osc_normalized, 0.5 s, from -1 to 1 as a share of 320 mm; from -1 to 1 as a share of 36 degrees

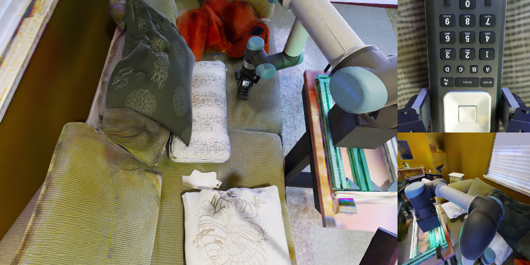R 325 -426 22, 0 1 -100, -99 17 0, 50. Camera 507 462 1154, 4 -45 -89, -100 -8 0

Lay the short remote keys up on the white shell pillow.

[0.000, 0.001, 0.074, 0.000, 0.000, 0.000, 0.77]
